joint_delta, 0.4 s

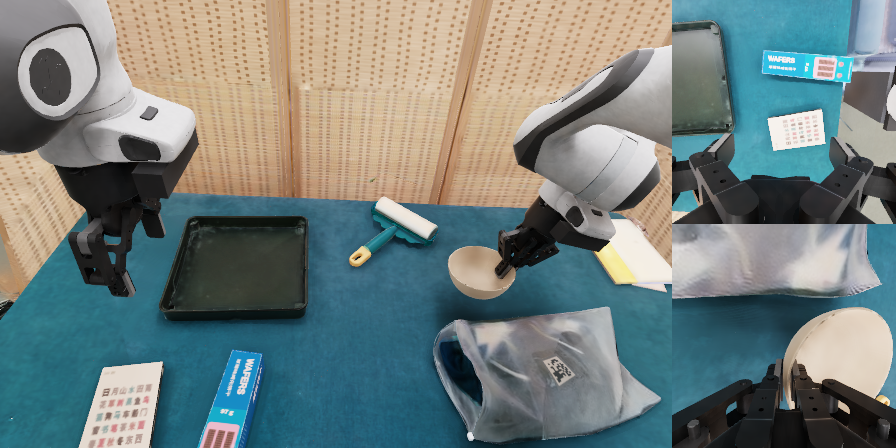R joints -6 24 -4 -115 26 128 95, 571 -285 106, -8 34 -94, -21 91 35, 6. L joints 0 -41 -1 -153 0 113 44, 335 252 319, 2 1 -100, -100 -1 -2, 85. Camera 8 16 670, 76 3 -65, 6 -100 3

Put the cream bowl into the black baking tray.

R542453521438514540557494
